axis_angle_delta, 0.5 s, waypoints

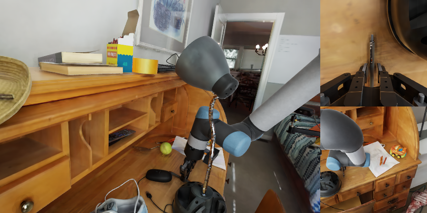R 581 -142 197, 17 -3 -99, 20 98 0, 18. Camera 459 477 645, 38 -89 -26, -91 -41 10

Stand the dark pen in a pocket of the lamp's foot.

position: 0.0 0.0 -0.4; rotation: -0.86 -0.51 0.00 0.2
